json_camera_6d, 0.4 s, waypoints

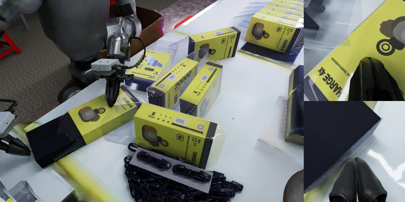R -297 122 496, 68 57 46, -13 71 -69, 0. L -110 6 564, -10 99 -7, -96 -8 25, 0. Camera 446, -5 -71 -70
{"right": {"position": [-0.297, 0.122, 0.496], "rotation": [0.720, -0.412, -0.558, -0.129, 0.711, -0.691], "gripper": 0.000}, "left": {"position": [-0.110, 0.006, 0.564], "rotation": [-0.248, -0.092, -0.964, -0.964, -0.077, 0.255], "gripper": 0.000}}

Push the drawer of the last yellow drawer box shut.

{"right": {"position": [-0.270, 0.107, 0.507], "rotation": [0.720, -0.414, -0.557, -0.123, 0.714, -0.689], "gripper": 0.000}, "left": {"position": [-0.110, 0.013, 0.593], "rotation": [-0.239, -0.004, -0.971, -0.965, -0.111, 0.238], "gripper": 0.000}}
